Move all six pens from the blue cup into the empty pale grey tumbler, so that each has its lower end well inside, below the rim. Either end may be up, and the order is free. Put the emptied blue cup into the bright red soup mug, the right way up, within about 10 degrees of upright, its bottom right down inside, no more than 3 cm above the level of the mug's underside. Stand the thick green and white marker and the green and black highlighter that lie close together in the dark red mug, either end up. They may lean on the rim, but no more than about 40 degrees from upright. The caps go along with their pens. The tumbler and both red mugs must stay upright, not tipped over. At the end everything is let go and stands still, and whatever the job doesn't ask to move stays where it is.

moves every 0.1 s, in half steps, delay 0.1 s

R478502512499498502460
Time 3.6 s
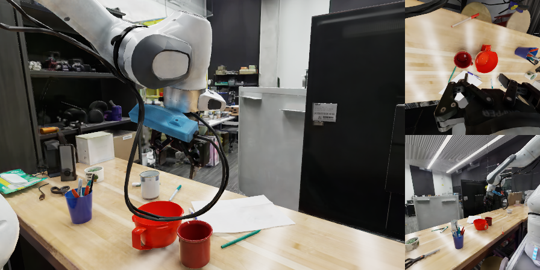C512 R481556393488597523415478547084e416457291

R457506527499496502460
R416510550498492506460
R386514568500490508460
R363518580500488508468
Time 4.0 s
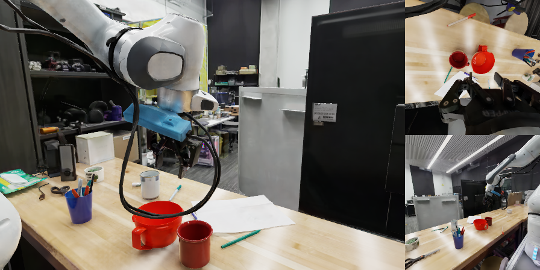C512 R472557399485596522413476544053e417457292

R355520586500488508478
R355522588500490508487
R356524591500490508500
R358524591500490508500
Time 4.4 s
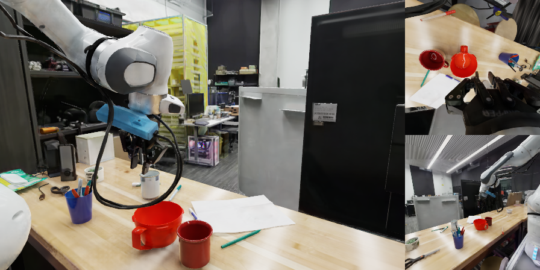C512 R449560411479596519411473537030e418456296

R359520596502488509500
R359522600501488511500
R361524602499488510500
R370538599499490510500
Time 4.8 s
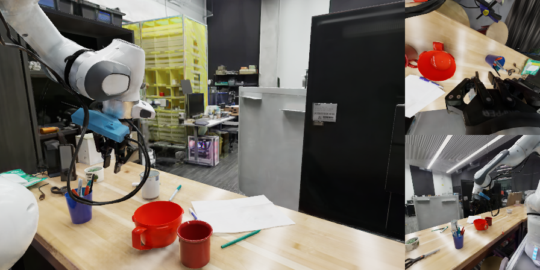C512 R426563423473595518410469530030e420455305

R380548595500490508500
R408548579500494508500
R431542565498496506500
R461526547
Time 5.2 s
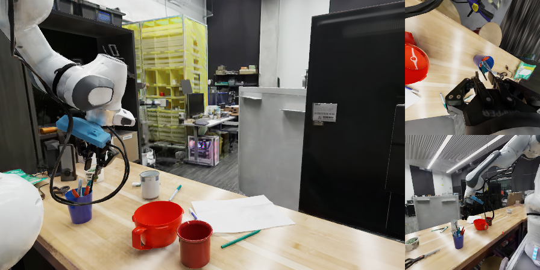C512 R410570432469594515409466525030e421455317

R482510532
R493498523
R495492517
R496490513
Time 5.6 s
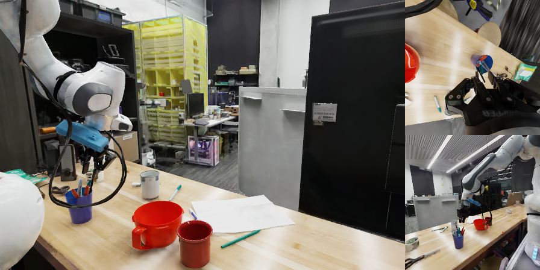C512 R408573435468594514409466524030e422455322

R496492513
R497494510
R496498507
R497500503
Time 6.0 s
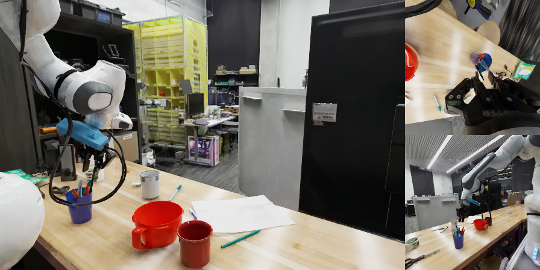C512 R408571436468593515410465525030e422455322

hold
hold
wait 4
R494518505
R488538507502500501500
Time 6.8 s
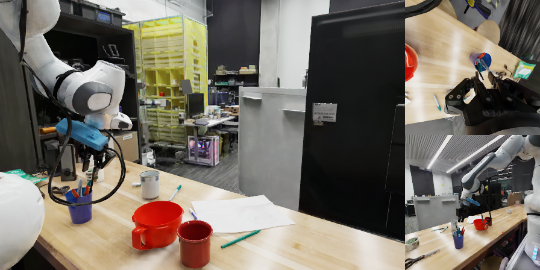C512 R408572437468593515410465525030e422456324

R483556509
R481566507
R484566504
R487558502
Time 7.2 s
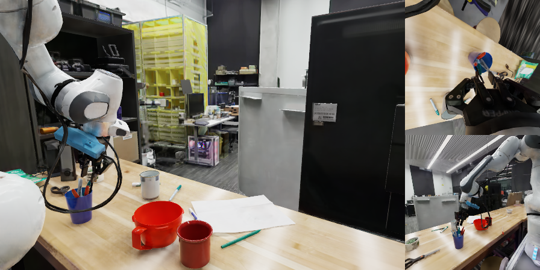C512 R404580439467593516411464527030e422457329

R494538500
R499520498
R503506497
R503498497
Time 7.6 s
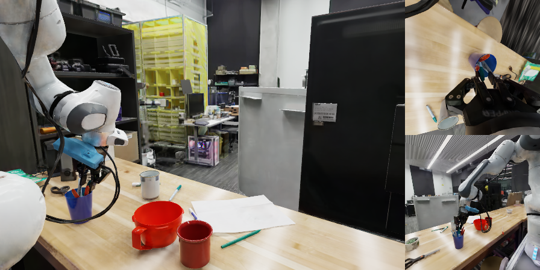C512 R403585439468593515411464527030e422458333

R503496497
R503496497
R503496497
R503496497
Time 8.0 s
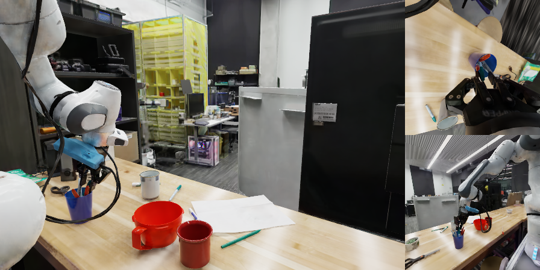C512 R403585439467593516410464525030e422458333

R503498497
R503498497
R504498495
R504498495
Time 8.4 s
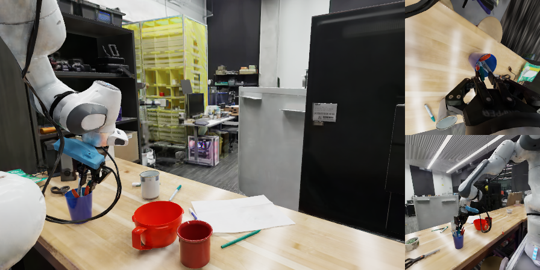C512 R403585439467593516410464525030e422458333

R504498495
R504498495500500500470
R502498494500500500470
R502500494500500500473
R502500494500500500483
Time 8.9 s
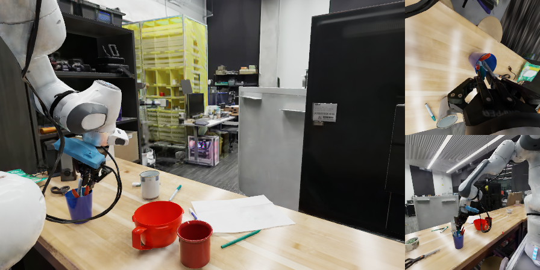C512 R403584439467593516410464525011e422458333

R501500496500500500490
R501502498500500500490
R501502498500500500490
hold
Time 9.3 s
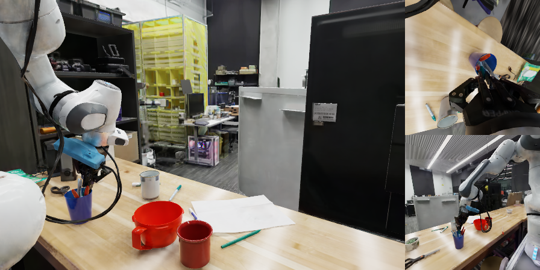C512 R404584439467593516410464525011e422457332

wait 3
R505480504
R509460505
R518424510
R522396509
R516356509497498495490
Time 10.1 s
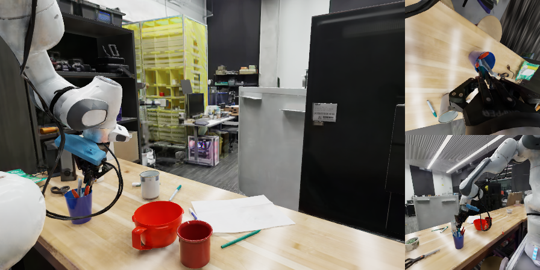C512 R405578440467593518410464524011e421456327

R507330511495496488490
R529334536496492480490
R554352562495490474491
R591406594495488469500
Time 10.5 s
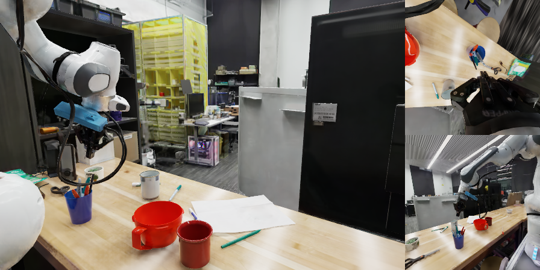C512 R409553443474595518406470518000e421455320

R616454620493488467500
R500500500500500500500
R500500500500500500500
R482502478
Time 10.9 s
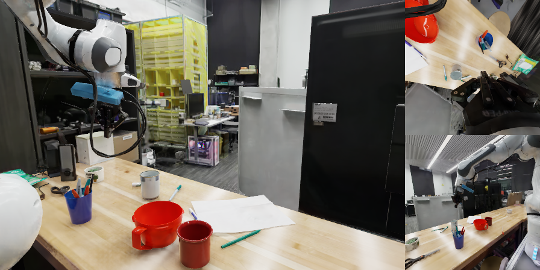C512 R418547451481596518404478515000e422455322

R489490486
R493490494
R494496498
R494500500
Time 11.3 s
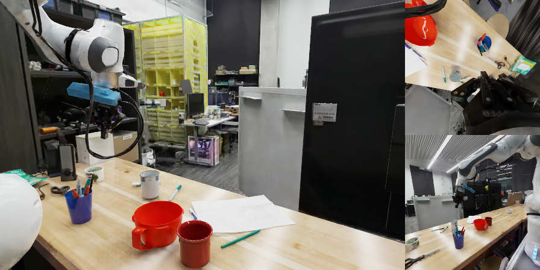C512 R417545449481596519403478514000e422455320

R496502501
R495502503
R497500503
R497500503
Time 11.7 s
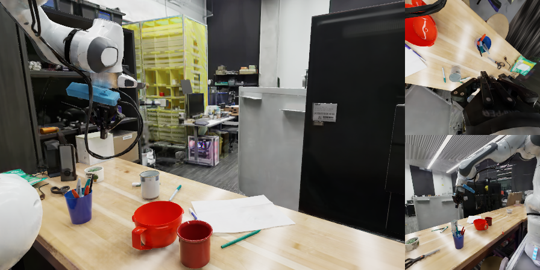C512 R416546449481596519403478514000e421455320

hold
hold
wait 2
R494510498494512498530
R489520497489522495530
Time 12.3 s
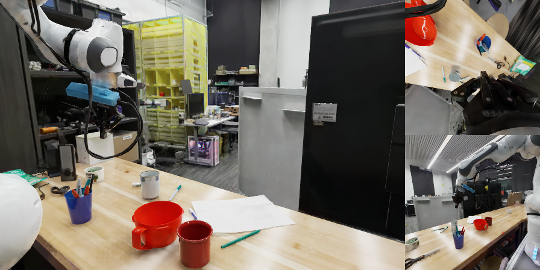C512 R416546449481596519404478515003e421455320

R479536494482536490527
R476550495475546486518
R475558494472552483509
R476562495469556485500
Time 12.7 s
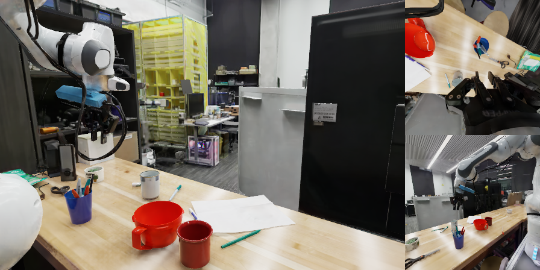C512 R411551447488598514408484536030e421455323

R478560496467558484500
R478554498467558484500
R479552502465558483500
R478550504465560483500
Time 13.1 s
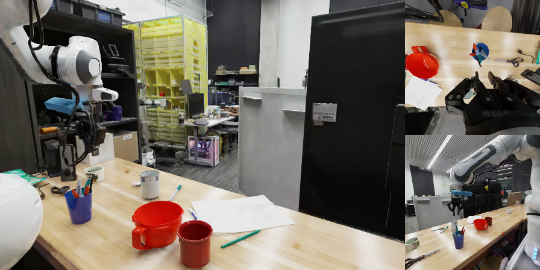C512 R406560444497600502422497563030e420457330

R479548506467558484500
R481548507467554484500
R487538509473544486500
R493528510477534487500
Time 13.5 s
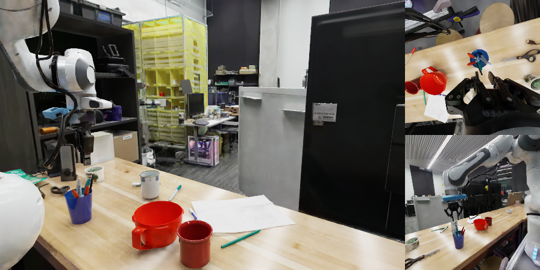C512 R401568443501599488442510581030e420460339

R501514511484522491500
R507504511488512492500
R512498508492506493500
R513494506493504494500
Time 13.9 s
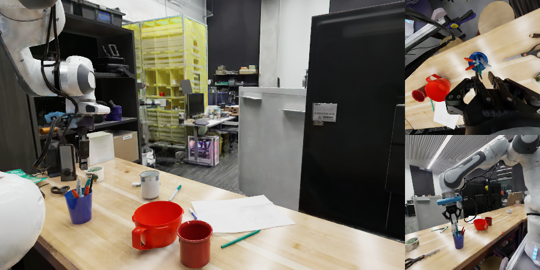C512 R400570443501599484450515585030e420461344

R513494506493502494500
R513494504493502494500
R511498505493500494500
R507500504
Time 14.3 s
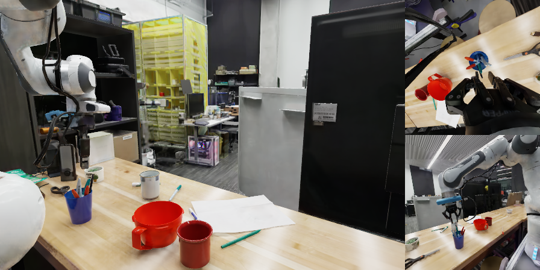C512 R401569444503598482451517585030e420462345

R503504503
hold
hold
hold
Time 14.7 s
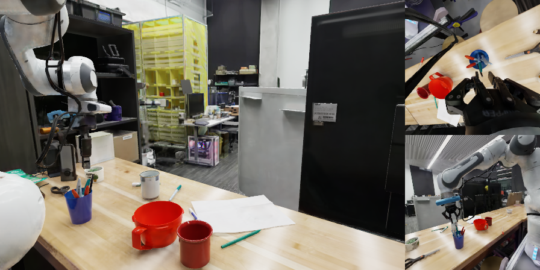C512 R401570444504598480451519585030e420463346

R499496498
R501496498
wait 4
R504514495
R507532496499502502500
R509548492
R509564492
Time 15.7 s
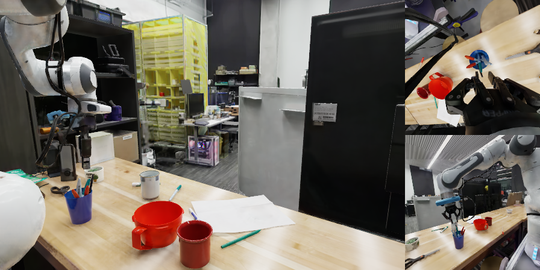C512 R402571444504598479451520585030e420463347

R504570493
R502570494
R501562496
R501554496
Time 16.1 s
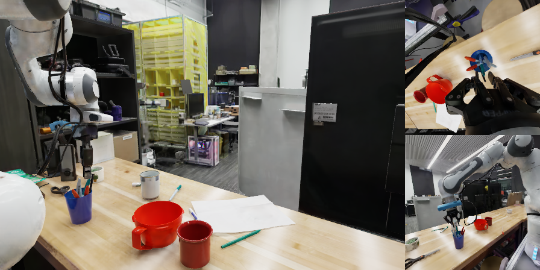C512 R402580442503597478451521585030e421464349

R501540498
R502526501
R501518502
R501514504506500502500
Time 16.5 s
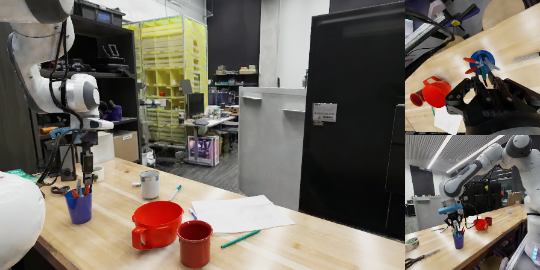C512 R403583441503597478451521585030e421465350

R501512504
R501512504
R502512501
R500508500
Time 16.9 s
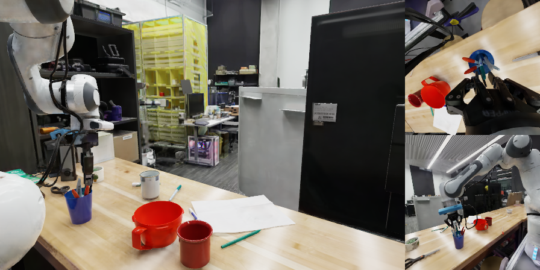C512 R402584442503598479451520585030e421465350

hold
hold
hold
hold
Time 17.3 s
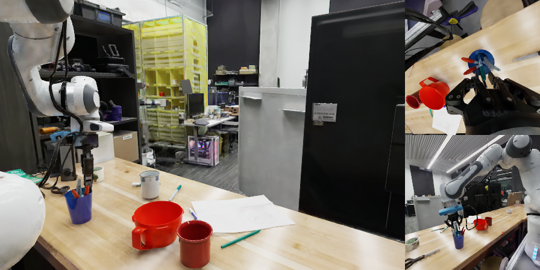C512 R402585442503598480451519585030e421465350

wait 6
R501496498500500500470
R501496498500500500470
R501498498500500500473
R501498498500500500483
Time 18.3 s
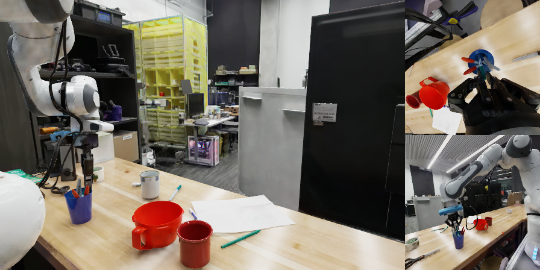C512 R402585442503598480451518585011e421465350

R501500498500500500490
R501500498500500500490
R501500498500500500490
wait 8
R503480505
R506460508
R512424516
R515396521
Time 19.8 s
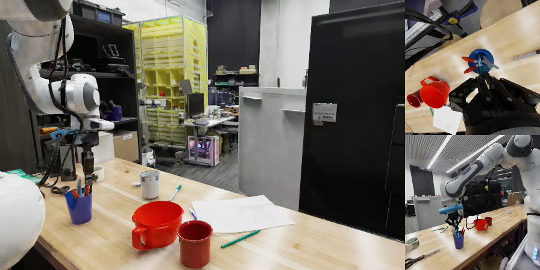C512 R404581443503598482451518586011e421463348

R509356519501492498490
R499332516502484499490
R524340538507472496490
R554356562511464493490
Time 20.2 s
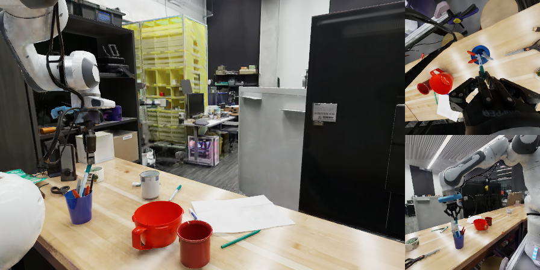C512 R406560446506599485446515583011e421461342

R596408591511458491490
R624456610512456489490
R639502623510456488490
R641530634512454489490
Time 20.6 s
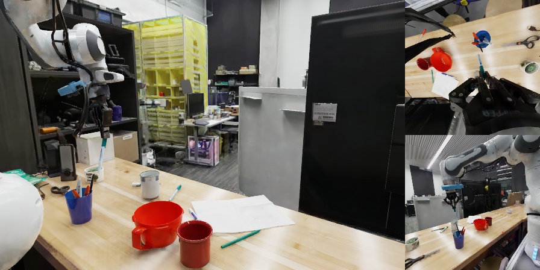C512 R422546457513599497430512570011e423461341

R629542635513456491490
R616544629513458491490
R587534605511468493490
R565524584506474493490
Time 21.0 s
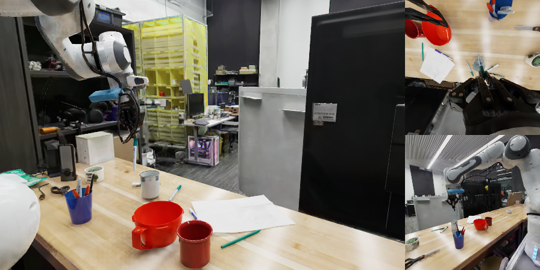C512 R441551472517598507418511556011e427464349

R534514560503484497490
R516508544501490498490
R507504533
R504504528
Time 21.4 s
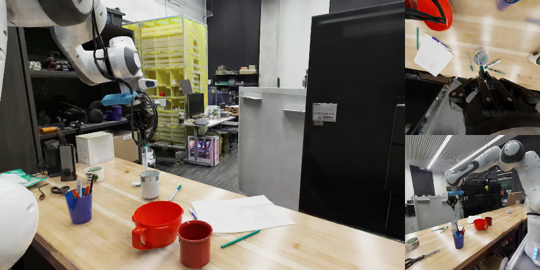C512 R445552477518598509414511551011e428466352

R503506524
R503508524
R503510520
R502508515
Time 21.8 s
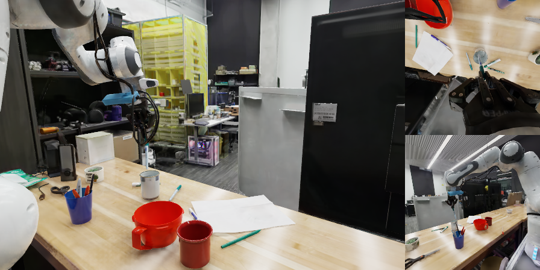C512 R445552478517598510414510550011e429467353

R500504508
hold
R499496496
R500494492
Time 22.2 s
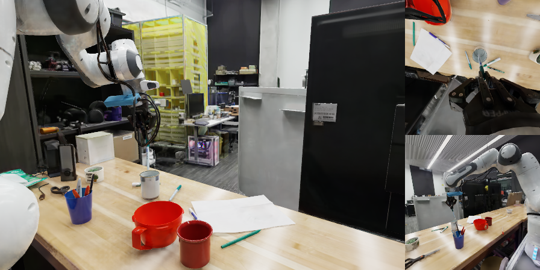C512 R445554481518598510414511549011e429469356

R500496492
R502498492
R500498492
R500498494
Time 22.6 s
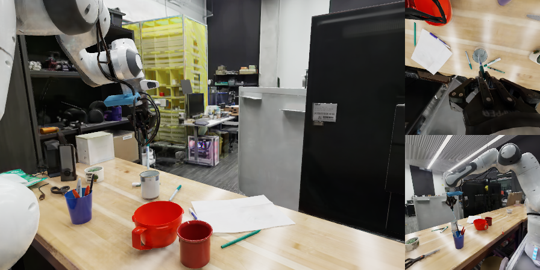C512 R445554481518598509414511550011e429469356

R500498494
R499498496
R499498496
R496516493
R492536491
R492570491
R495598496
R497606503506502502490
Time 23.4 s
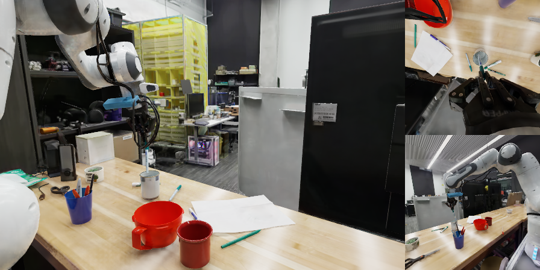C512 R445559478518598507413512548011e429469356

R500604508506504502490
R499592510506504502490
R498580512506504502490
R497566511506504502490
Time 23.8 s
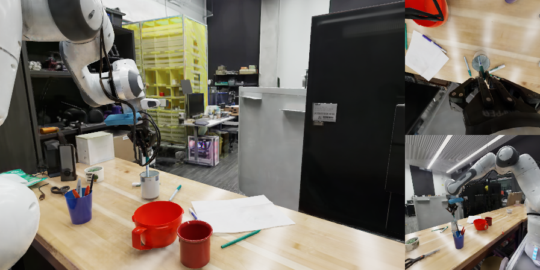C512 R445573478517598507413512549011e429471359

R497558511506504500490
R497540511506502500490
R497528511506502500490
R497516511506504502490
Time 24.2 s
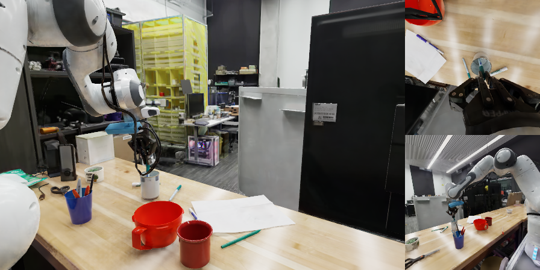C512 R445578478518598507413512548011e430472361

R497512511506504502490
R497512511506504502490
R497512511506504502490
R497512510
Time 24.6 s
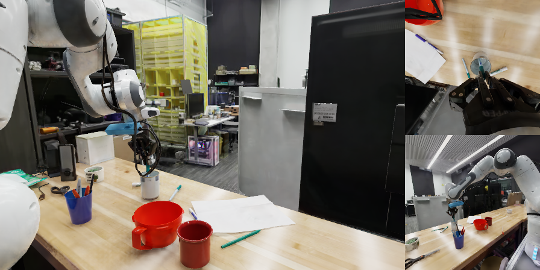C512 R445579479517598508414511549011e430473361

R498510506
R499506504
hold
hold
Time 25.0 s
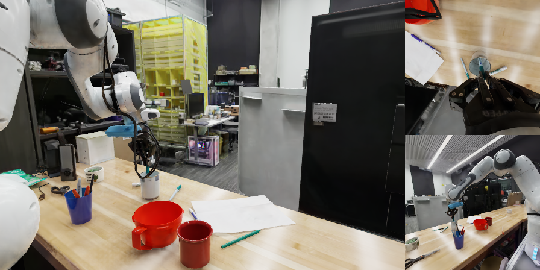C512 R444580479517598509414510550011e430473362

hold
hold
R501498498500500500514
R501498498500500500513
R501498498500500500512
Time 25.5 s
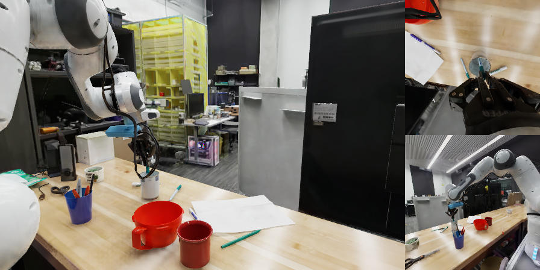C512 R444580480517598509414510550019e430473362

hold
hold
hold
hold
